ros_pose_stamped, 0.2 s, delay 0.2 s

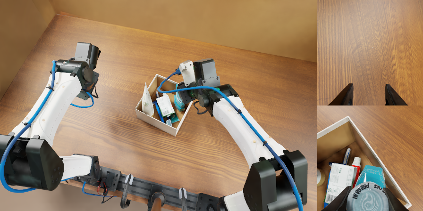R 372 -7 163, 46 43 -78, 68 -73 0, 32. L 281 352 170, 23 43 -87, 97 -13 20, 34. Camera -19 -14 832, 40 11 -91, 25 -97 0
right_pose: {position: {x: 0.3722, y: -0.0072, z: 0.1632}, orientation: {x: -0.877, y: -0.345, z: -0.311, w: 0.123}}
right_gripper: {position: 0.0318}
left_pose: {position: {x: 0.2809, y: 0.3515, z: 0.1695}, orientation: {x: -0.713, y: -0.653, z: -0.241, w: 0.084}}
left_gripper: {position: 0.0341}

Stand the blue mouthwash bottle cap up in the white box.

right_pose: {position: {x: 0.3712, y: -0.0070, z: 0.1601}, orientation: {x: -0.878, y: -0.347, z: -0.305, w: 0.126}}
right_gripper: {position: 0.0218}
left_pose: {position: {x: 0.2809, y: 0.3514, z: 0.1693}, orientation: {x: -0.714, y: -0.652, z: -0.241, w: 0.084}}
left_gripper: {position: 0.0348}
